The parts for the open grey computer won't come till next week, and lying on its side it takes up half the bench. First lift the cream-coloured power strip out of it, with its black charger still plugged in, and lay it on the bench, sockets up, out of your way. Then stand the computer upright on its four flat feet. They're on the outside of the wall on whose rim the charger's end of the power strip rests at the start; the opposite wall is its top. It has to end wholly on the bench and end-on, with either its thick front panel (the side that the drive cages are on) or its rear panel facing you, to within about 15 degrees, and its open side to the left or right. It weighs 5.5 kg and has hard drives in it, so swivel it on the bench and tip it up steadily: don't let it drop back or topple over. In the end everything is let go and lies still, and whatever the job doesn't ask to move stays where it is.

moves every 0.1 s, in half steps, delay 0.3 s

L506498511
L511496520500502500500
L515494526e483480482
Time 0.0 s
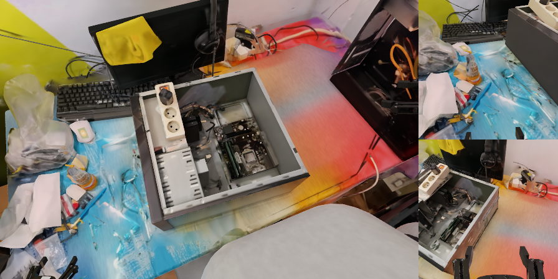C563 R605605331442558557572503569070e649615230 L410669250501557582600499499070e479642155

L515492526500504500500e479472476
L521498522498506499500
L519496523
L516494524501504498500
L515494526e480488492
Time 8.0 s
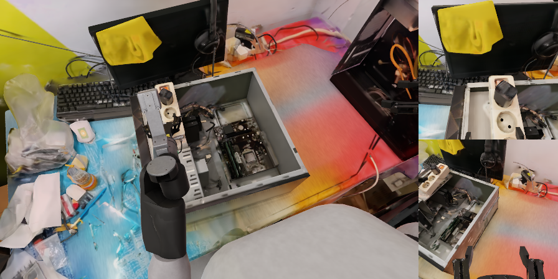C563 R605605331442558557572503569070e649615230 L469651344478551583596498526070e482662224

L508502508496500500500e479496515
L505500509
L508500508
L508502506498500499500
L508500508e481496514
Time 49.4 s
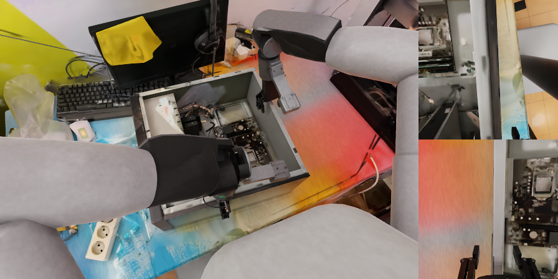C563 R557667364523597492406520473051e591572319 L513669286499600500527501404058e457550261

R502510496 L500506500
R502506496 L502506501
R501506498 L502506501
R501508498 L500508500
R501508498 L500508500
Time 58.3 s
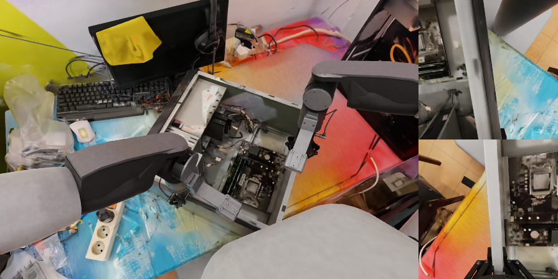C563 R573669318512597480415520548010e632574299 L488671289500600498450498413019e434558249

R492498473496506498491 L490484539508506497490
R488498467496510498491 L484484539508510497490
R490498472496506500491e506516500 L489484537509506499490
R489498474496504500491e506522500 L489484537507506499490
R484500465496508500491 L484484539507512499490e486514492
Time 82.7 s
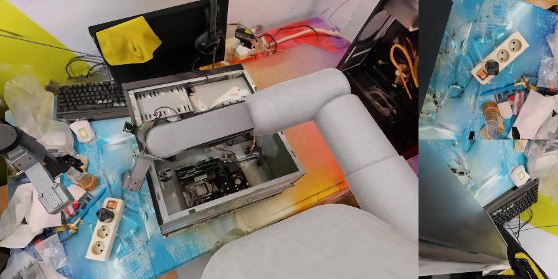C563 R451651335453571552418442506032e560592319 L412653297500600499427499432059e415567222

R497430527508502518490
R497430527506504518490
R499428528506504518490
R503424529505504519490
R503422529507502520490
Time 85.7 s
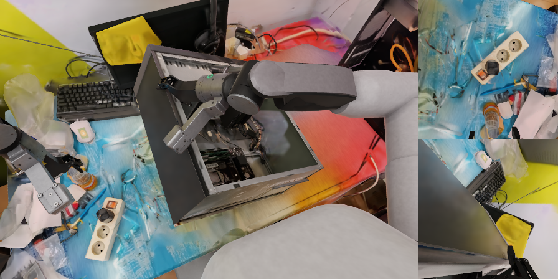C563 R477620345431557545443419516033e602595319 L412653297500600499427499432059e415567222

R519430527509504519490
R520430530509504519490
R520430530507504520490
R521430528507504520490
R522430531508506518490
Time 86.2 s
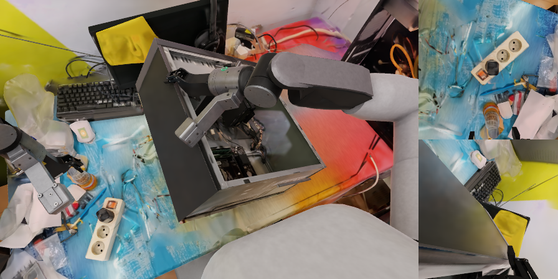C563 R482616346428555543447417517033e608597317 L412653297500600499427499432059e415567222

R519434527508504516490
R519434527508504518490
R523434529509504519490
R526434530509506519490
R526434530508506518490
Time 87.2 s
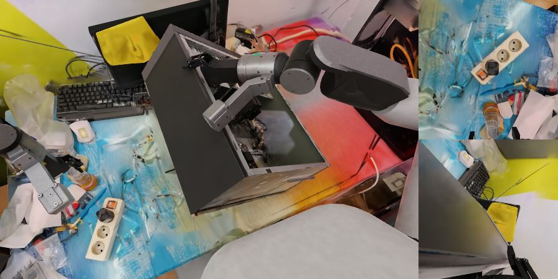C563 R493608350422547541458412521033e622598310 L412653297500600499427499432059e415567222

R529440529508506518490
R530442532508506518490
R531442530507506516490
R533444531507506516490
R527446529507506514490
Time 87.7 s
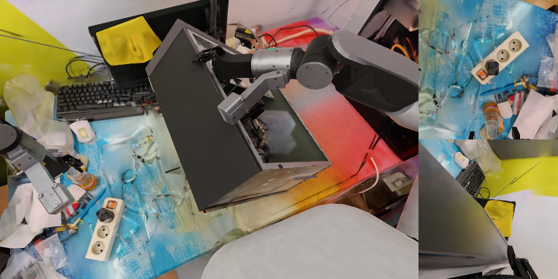C563 R499606352419543540463410523033e628598306 L412653297500600499427499432059e415567222

R528450527507506514490
R530450527507504516490
R534450527507504516490e523504477
R534452527505506515490e520504478
R533454529505506515490
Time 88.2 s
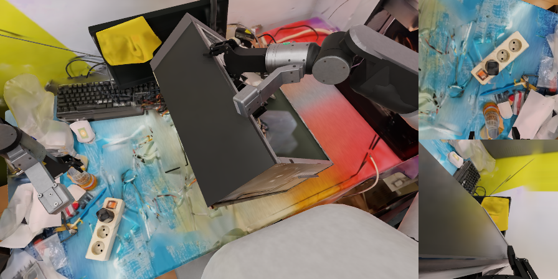C563 R505603354417539540469408525033e633598301 L412653297500600499427499432059e415567222

R532456526505504515490
R529458525505504513490
R529460525505506513490
R533462525505506513490
R535462525504504512490
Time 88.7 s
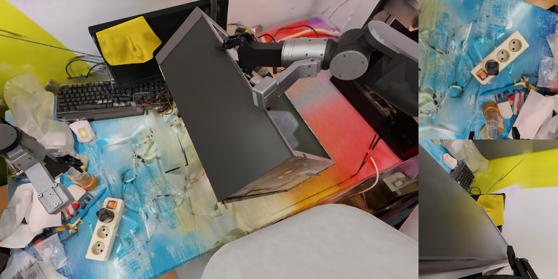C563 R511600356414535539475407527032e638598296 L412653297500600499427499432059e415567222

R536464523504504512490
R536466523504506512490
R538466524504506512490
R530470521502504510490
R528472520502504510490
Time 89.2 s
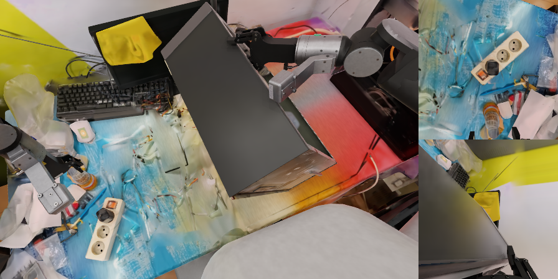C563 R518598359413530539481406529032e642597291 L412653297500600499427499432059e415567222

R531472519502504510490
R535474521502504512490
R535476519502504512490
R534478518502504510490
R533478516502502510490
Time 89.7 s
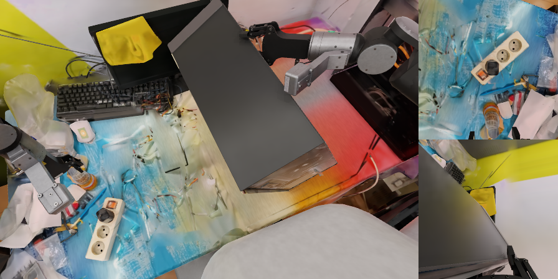C563 R524596362412526539486406531032e645595287 L412653297500600499427499432059e415567222

R529480514501502509490
R530482512501502509490
R531484513501502509490
R531486513501502509490
R532486511501502509490
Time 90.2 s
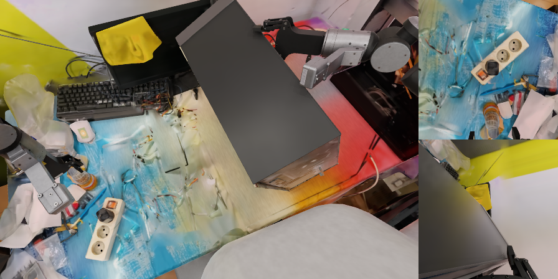C563 R532595365411521539492406532032e647593283 L412653297500600499427499432059e415567222

R530488510501502509490
R530490510501502507490
R527490509500502506490
R527492507500502506490
R529492508501500509490
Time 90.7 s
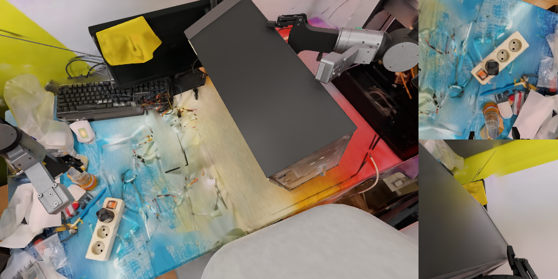C563 R539594367410516540498406534032e649591279 L412653297500600499427499432059e415567222

R531494509501500509490
R528494510500502506490
R527496507500502506490
R529496508500500506490
R529496508500500506490
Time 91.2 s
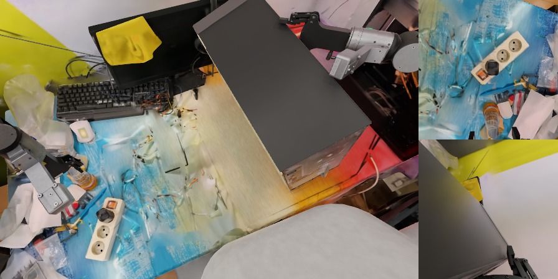C563 R546594370410512541504407536031e650590277 L412653297500600499427499432059e415567222

R527498507500500506490
R528498505500500506490
R528498505499500508490
R526498504501500509490
R526500504501500507490
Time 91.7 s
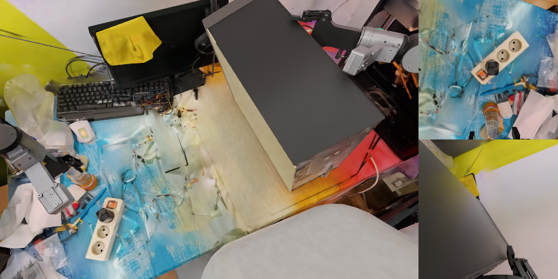C563 R553594373410508542509408537031e650589275 L412653297500600499427499432059e415567222

R524500504500500506490
R524498504500498506490
R514498502
R514500502500498504490
R517500501500498506490
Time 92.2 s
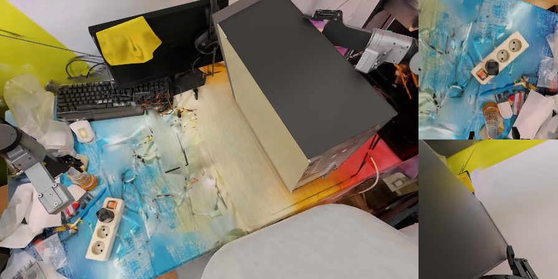C563 R560595375410504543515409539031e651589274 L412653297500600499427499432059e415567222

R523500503501500507490
R523502503501500507490
R524502505500500506490
R526502506500500506490
R524502505500500506490
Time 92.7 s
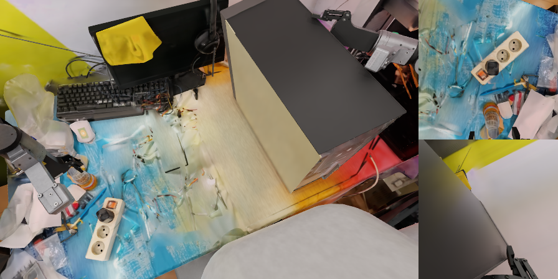C563 R566596377410500544519410539030e651589274 L412653297500600499427499432059e415567222

R514500502
R512500503500498506490
R516502504500498506490
R518502503501498507490
R514502502501498507490
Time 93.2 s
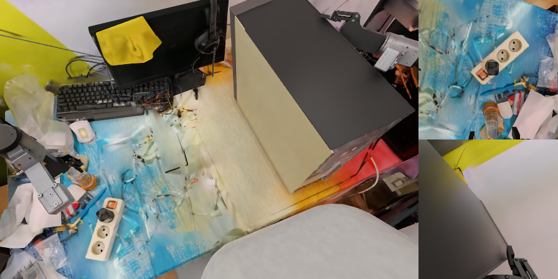C563 R572597379411497545523412540031e651589274 L412653297500600499427499432059e415567222

R513502501500500506490
R508500501
R508500501500498504490
R506498500
R504498500502498505490
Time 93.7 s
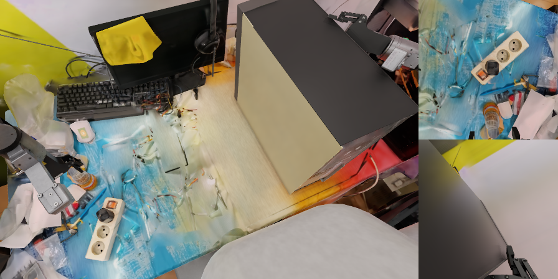C563 R578599381411494546527413541030e650589275 L412653297500600499427499432059e415567222

R503498499
R503498499
R501496498500498504490
R499496497
R499496497
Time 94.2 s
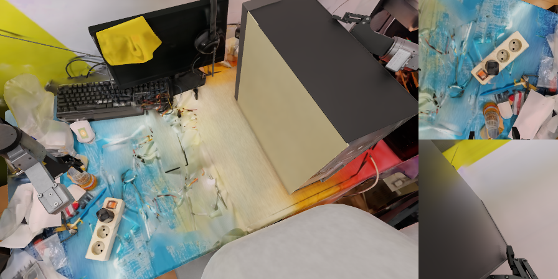C563 R581600382412492546530414541030e650590276 L412653297500600499427499432059e415567222

R499496497
R499496497502498505490
R499496497
R497496497
R494494498
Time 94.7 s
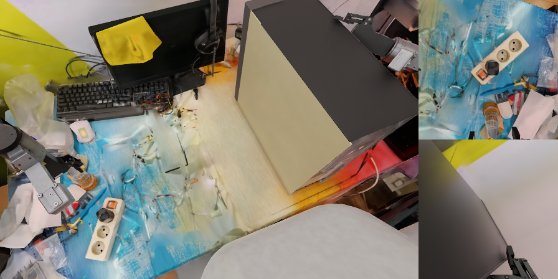C563 R583601383412491546531415542030e650590276 L412653297500600499427499432059e415567222

R495494496
R497494497
R497494497500498504490
R497494497
R496494498
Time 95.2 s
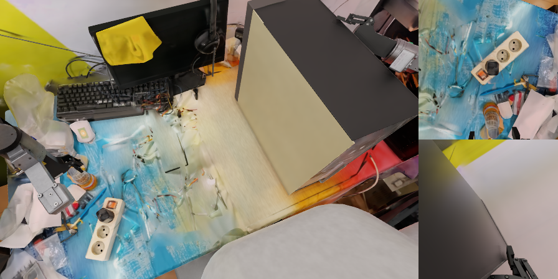C563 R584602383412490547532415542030e650590277 L412653297500600499427499432059e415567222

R498496499
R496494498
R496494498
R496494498
R496494498
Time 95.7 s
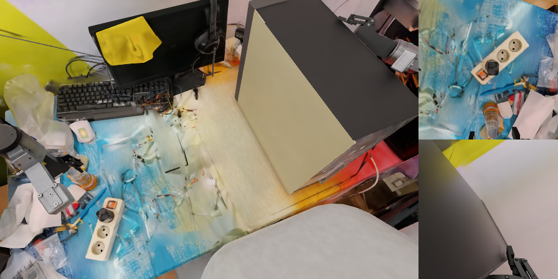C563 R585602383412489546533416542030e650591277 L412653297500600499427499432059e415567222

R496494498
R496494498
R496496498
R496496498
R496496498
R496496498
R496496498
R496496498
R498496499
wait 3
R500498500501500503540
R500498500501500503540
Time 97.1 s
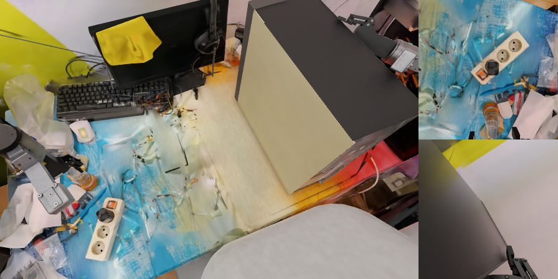C563 R585602383412489546533416542030e649591277 L412653297500600499427499432059e415567222

R500502500500500500536
R502506501499500497516
R502506501
R502506501
R502506501
R502506501
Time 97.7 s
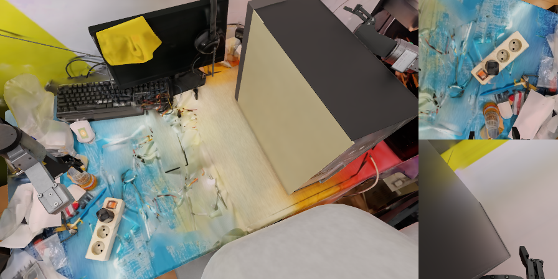C563 R584601383412487546534415542070e649591277 L412653297500600499427499432059e415567222

R512506498498504499500
R524506495
R531508493498506499500
R535514495499508497500
R540518497497510497500
R540520497497510497500
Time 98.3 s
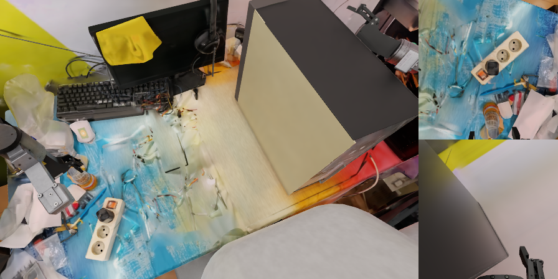C563 R586600382412486546535416541070e650590276 L412653297500600499427499432059e415567222

R538518496497510497500
R539520495495508496500
R541518495495508496500
R540514497497510497500
R539510499497512497500
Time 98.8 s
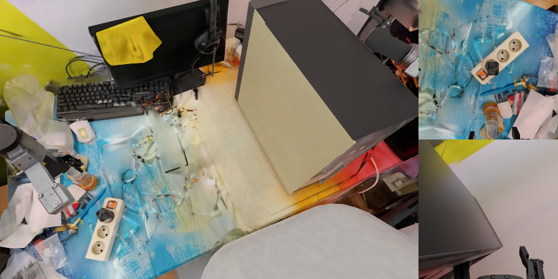C563 R593600380415486551537416538070e651587272 L412653297500600499427499432059e415567222

R538506498496512498500
R533504499498510499500
R529502499497512497500
R528496496497514497500e507496466
R530488495499514497500e507498462
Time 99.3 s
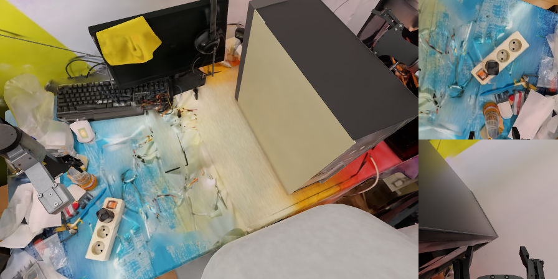C563 R599599379418486556540416537071e652584268 L412653297500600499427499432059e415567222

R530484495499514497500
R529486497499514497500
R529486497499514497500
R524494499497512497500
R522498500496508498500
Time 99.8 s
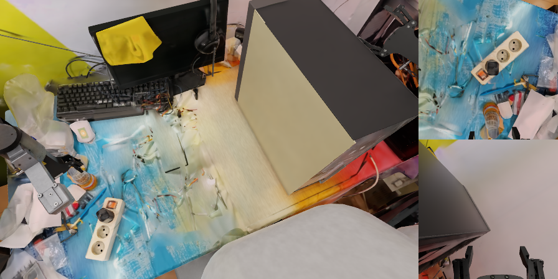C563 R604595378424486563542416533071e653583261 L412653297500600499427499432059e415567222

R517504501498506499500
R513510501e501508492
R512514503e502508494
R512510503
R512512503
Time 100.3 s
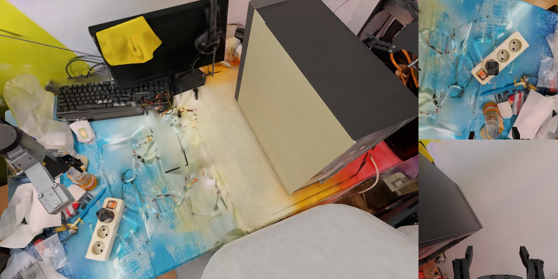C563 R606592377427486567544416531071e654581257 L412653297500600499427499432059e415567222

R512514503
R511512505
R507506503
R504504502
hold
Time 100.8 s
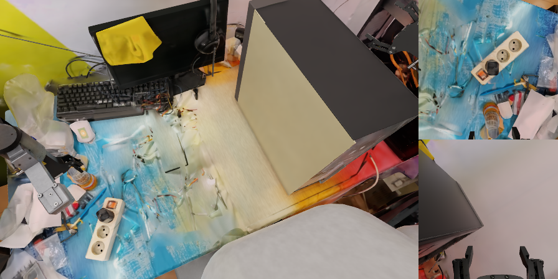C563 R607593377428487568544416531071e654582256 L412653297500600499427499432059e415567222

hold
hold
hold
hold
hold
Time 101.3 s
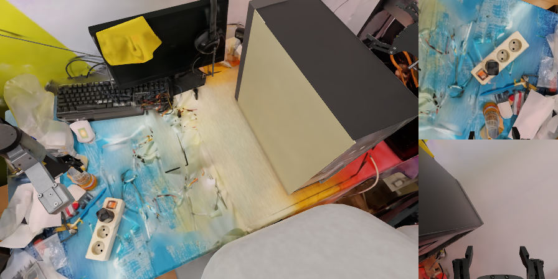C563 R608593377428487568544416531071e654582256 L412653297500600499427499432059e415567222

hold
hold
hold
hold
hold
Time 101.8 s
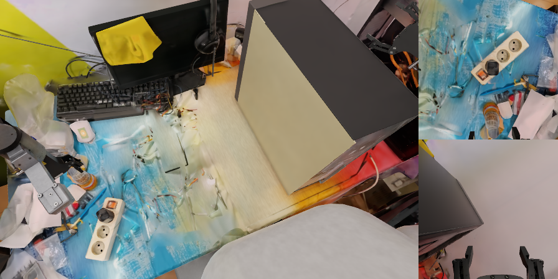C563 R608593377428487568544416531071e654582256 L412653297500600499427499432059e415567222

hold
hold
hold
hold
hold
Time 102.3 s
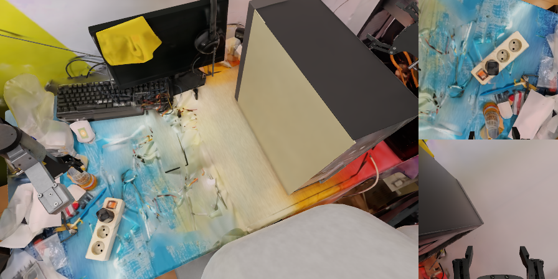C563 R608593377428487568544416531071e654582256 L412653297500600499427499432059e415567222

done
